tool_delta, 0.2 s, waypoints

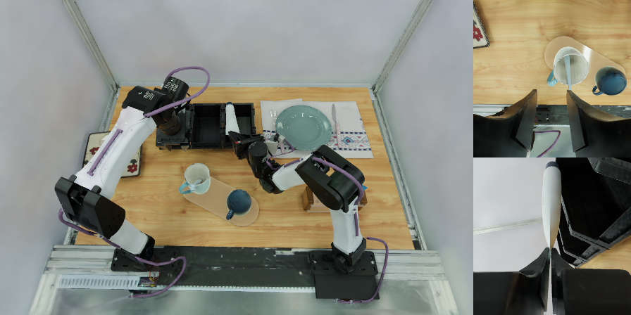R -20 825 578, -31 18 93, 0 98 -19, 1. L -180 708 457, 0 94 35, 100 0 -1, 40. Camera 947, -1 86 51, 100 1 0

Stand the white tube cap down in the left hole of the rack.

R496471484499500500499 L498500501500499500500
